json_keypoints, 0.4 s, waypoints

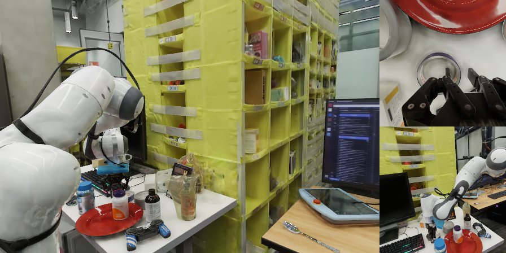R 547 391 27, -2 -1 -100, -64 77 0, 42. Camera -182 -480 496, 85 51 -13, 51 -86 -4
{"arm": {"points": [549.5, 392.4, 146.5, 566.9, 366.9, 26.4, 527.3, 414.7, 26.6]}}

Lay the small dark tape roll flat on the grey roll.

{"arm": {"points": [550.3, 395.9, 137.5, 569.9, 372.0, 17.5, 530.4, 419.8, 17.6]}}
